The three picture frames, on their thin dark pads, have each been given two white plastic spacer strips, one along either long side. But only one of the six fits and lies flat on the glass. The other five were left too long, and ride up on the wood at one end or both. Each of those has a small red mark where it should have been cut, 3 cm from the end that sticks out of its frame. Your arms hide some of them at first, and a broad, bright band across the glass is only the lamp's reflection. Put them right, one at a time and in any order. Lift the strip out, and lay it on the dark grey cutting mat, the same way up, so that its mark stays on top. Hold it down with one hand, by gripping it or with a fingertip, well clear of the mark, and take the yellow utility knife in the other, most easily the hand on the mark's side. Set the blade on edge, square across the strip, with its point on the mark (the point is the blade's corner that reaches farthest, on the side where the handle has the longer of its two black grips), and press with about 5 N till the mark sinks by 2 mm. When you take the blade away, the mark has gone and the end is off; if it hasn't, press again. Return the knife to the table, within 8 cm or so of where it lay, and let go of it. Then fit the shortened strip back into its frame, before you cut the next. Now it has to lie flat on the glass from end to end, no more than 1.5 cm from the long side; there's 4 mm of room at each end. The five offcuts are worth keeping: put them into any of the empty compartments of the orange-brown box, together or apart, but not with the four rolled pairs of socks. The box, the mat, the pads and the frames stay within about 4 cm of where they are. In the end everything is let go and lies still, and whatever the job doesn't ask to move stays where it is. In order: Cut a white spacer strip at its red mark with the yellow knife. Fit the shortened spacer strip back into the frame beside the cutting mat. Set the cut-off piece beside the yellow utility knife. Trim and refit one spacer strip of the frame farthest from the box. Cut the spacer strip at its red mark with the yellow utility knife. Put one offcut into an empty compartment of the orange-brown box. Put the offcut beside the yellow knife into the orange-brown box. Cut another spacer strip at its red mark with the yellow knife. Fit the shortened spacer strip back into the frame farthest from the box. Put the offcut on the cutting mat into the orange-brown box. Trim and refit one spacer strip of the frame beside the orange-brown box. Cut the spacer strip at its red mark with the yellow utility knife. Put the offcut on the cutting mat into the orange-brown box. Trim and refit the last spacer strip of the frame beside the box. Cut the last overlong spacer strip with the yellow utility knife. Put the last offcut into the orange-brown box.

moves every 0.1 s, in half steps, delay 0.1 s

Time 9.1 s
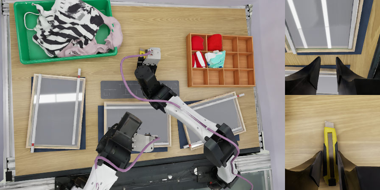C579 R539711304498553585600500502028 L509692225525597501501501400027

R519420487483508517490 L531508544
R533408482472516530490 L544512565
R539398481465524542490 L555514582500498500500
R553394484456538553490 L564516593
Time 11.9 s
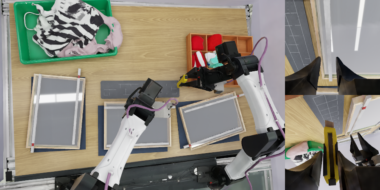C579 R575688276448583483495477403028 L527702251525597500502500400027

R503474508512500501490
R502488506508500501490
R502502506
R500508506
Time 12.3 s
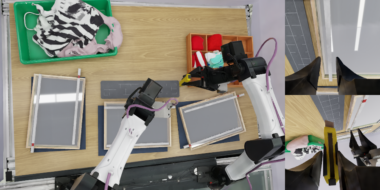C579 R576683276447584487495481402028 L527702251525597500502500400027

R500508506
R500508504
R500508502
R500508500
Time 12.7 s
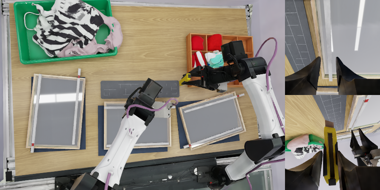C579 R576683277446584488495483402028 L527702251525597500502500400027

R502508498
R502506498
R500506498
R500504500
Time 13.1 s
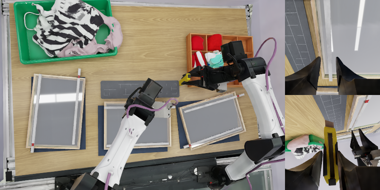C579 R576683277446584488495483402028 L527702251525597500502500400027

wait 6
L500506500
L500512502
L500518502
L500524502
L502526502
L502528502
L502524502
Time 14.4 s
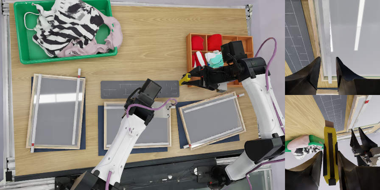C579 R576683277447584488495483402028 L527705251525597500502499400027

L502522502
L502524504
L502520504
L502516504
